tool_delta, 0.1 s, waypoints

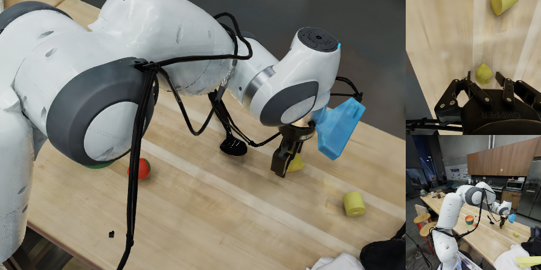R 181 877 613, 0 100 0, -53 -1 -85, 72. Camera 897, 0 79 62, 100 0 0

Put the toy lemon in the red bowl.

R500500500500501500459
